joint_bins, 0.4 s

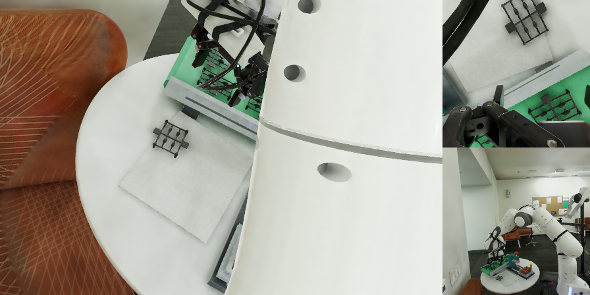R joints -1 40 -27 -103 22 138 26, 587 -278 91, -2 -2 -100, 91 41 -2, 88. Camera 0 197 702, 52 -50 -69, -30 -86 40

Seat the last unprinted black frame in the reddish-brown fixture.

148 118 117 99 139 143 183 255
